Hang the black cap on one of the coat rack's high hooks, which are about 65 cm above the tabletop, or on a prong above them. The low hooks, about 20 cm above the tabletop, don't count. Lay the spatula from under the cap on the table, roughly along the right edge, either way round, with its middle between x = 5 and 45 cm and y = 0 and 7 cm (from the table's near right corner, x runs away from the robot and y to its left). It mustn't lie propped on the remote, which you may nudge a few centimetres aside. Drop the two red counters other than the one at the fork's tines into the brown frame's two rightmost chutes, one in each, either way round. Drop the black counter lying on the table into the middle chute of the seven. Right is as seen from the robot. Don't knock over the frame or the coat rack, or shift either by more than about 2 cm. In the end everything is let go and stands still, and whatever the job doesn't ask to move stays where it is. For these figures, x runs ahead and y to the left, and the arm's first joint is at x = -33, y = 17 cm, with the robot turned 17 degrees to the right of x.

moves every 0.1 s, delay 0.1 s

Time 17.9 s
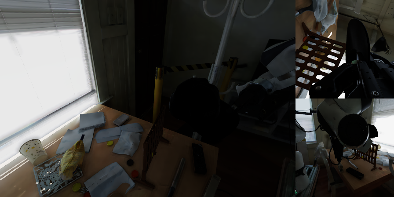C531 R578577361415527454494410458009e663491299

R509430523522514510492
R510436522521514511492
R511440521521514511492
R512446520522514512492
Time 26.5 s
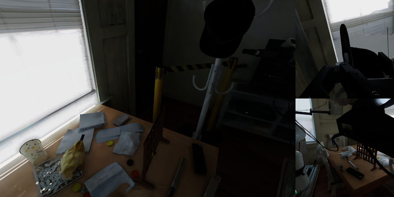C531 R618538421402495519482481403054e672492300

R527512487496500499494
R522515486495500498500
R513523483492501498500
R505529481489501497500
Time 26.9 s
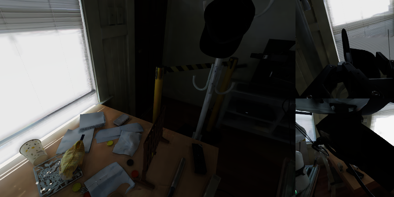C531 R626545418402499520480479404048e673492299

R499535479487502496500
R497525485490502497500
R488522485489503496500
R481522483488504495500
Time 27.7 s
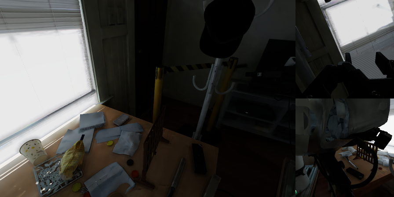C531 R617564408404515522473461412048e673493291

R470502485490505497500
R469500486490506498500
R467501488489507497500
R461502486488507497500
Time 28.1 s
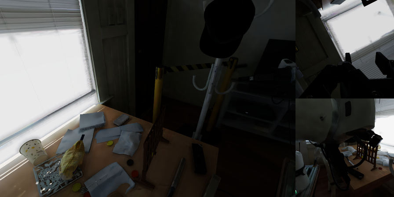C531 R607568404405523522469455416048e673494284

R467501488490506498500
R465502489490506497500
R462504491489506497500
R456507490487506496500
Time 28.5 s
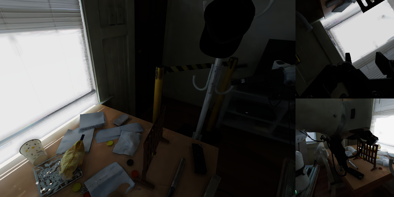C531 R596571400408531523464449422048e672495281

R464504492489505497500
R464507494489506497500
R463509497488507497500
R458513498486507496500
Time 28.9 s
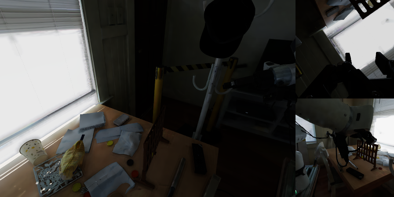C531 R586574397410538523458444428048e670494281

R466511499488505496500
R464513503488505496500
R461514509487506495500
R455517511485507494500
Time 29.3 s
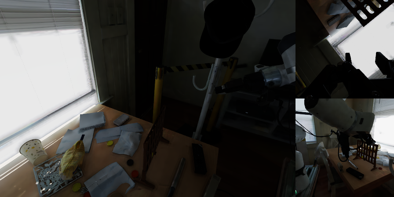C531 R577579395413545521453440435048e667493285

R461513510488506496500
R459516512487506495500
R459519515486507495500
R455522517485507494500
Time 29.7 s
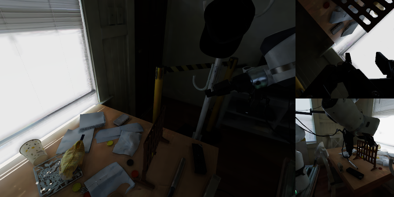C531 R567585396417553519447436444048e661491294

R461518515487506495500
R459520516487506495500
R458522517486507494500
R455525518485507493500
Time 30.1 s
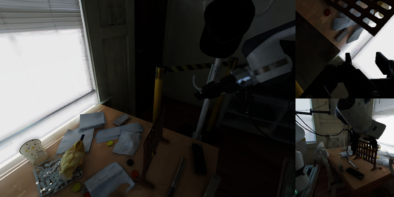C531 R558591399421559515442433454048e653490303

R461521516488506493500
R459523516487506493500
R458524517487506493500
R454526517486507492500
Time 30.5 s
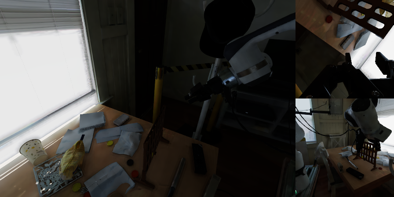C531 R548598402425566510436432464048e645491313

R460522515488506494500
R458523515488506493500
R457525516487507493500
R454526517486507492500
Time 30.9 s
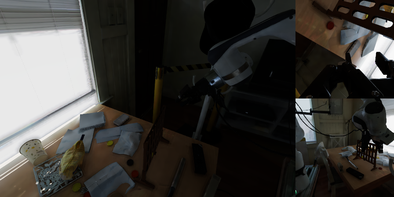C531 R539605405431572504430434474048e636494323

R459522515489507494500
R457524515488507494500
R456525514487507493500
R453527515485507492500
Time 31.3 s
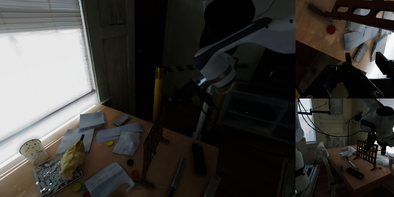C531 R530612408436577499424437484048e628499331

R460521511487506495500
R460523511486506494500
R460526512483506492500
R463523511484506492500
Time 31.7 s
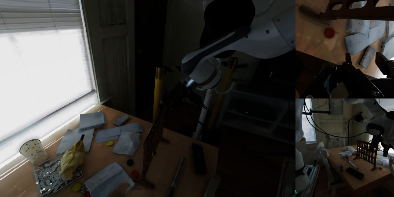C531 R520619411442581491419441495048e620506339

R462526511482507491500
R462529510479508489500
R465529508477509487500
R468529508476509486500
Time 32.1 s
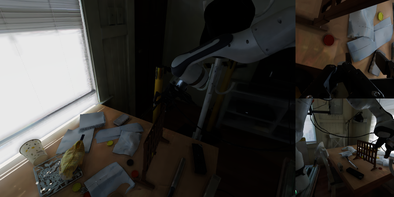C531 R513626413449583478414449510048e613515346

R476526505476509485500
R482523503476509485500
R490519500476508484500
R496516497476508484500
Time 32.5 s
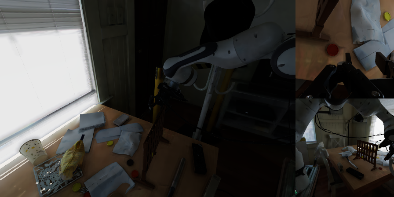C531 R510633413458582461410466527048e607527354

R500513497476508484500
R503512496475509484500
R503517494477508485500
R502523492479507486500
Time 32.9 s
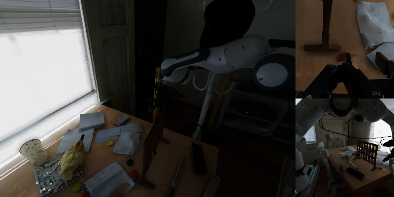C531 R513636411465576445409487539048e605539360

R497528491486505490500
R493528490491503494500
R490524488495502496500
R489516488496502497500
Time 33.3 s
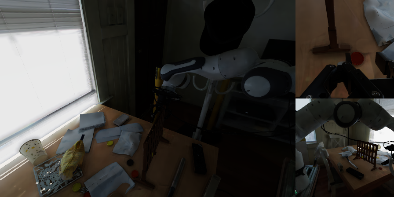C531 R515646410469572438409497542048e604549364

R489511490497502498500
R490508492498502498500
R490507493498502498500
R490508493499502498500
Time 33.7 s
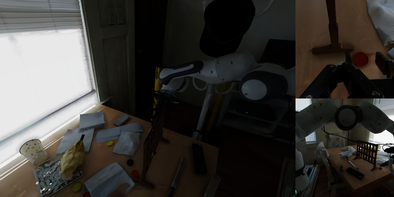C531 R515649408469571436409499542048e603552365

R489508493499502498500
R489509493499503498500
R489507494499503499500
R489505495
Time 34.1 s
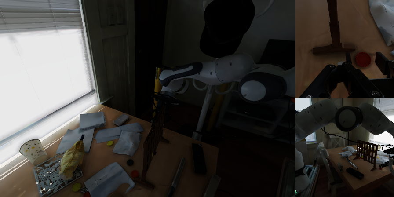C531 R515651407470570436409499542048e603552365

R489503495
R488502496
R488501496
R489501496
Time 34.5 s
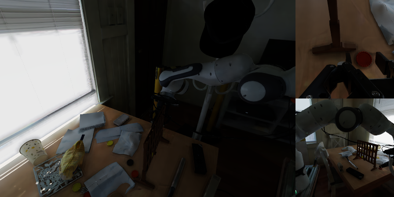C531 R515652407469570436409499542048e603553365

R490501496
R492501497
R495500499
R497500500
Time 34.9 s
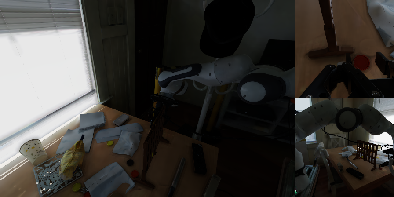C531 R512652405469570436410500544048e602553364

hold
hold
R501500501
R502500501
